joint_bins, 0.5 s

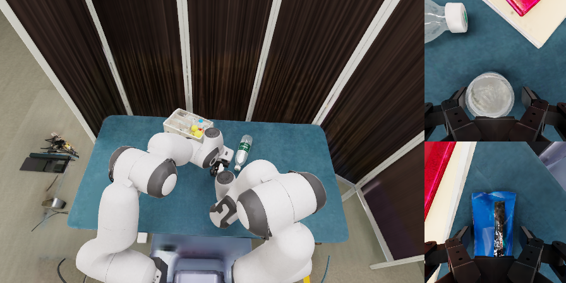R joints 13 7 7 -166 -16 164 124, 283 -135 23, -9 -10 -99, -74 67 0, 65. L joints -16 36 -16 -114 3 150 33, 508 -90 29, -4 -12 -99, -94 35 0, 73. Camera -92 -38 1229, 54 -1 -84, 1 -100 2

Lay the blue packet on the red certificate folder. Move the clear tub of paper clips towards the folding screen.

126 118 133 126 136 121 120 146 128 123 128 126 126 126 127 43
